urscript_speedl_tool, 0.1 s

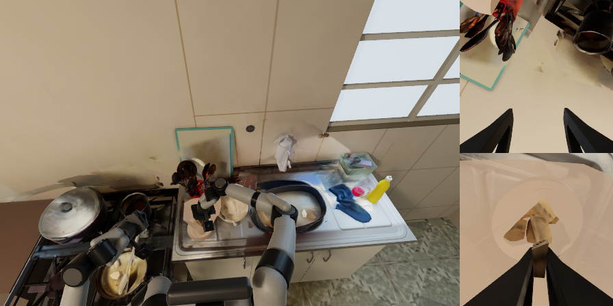R -153 972 520, -18 98 -5, -93 -19 -31, 11. L -339 713 388, -4 63 78, -83 41 -37, 47. Camera 1221, -1 71 71, 100 2 0

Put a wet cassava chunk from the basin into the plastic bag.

speedl(in_tool([0.001, 0.006, 0.036, 0.00, 0.00, 0.00]), a=5) # right
rq_move(255) # right
speedl(in_tool([0.000, 0.000, 0.000, 0.00, 0.00, 0.00]), a=5) # left
rq_move(118) # left
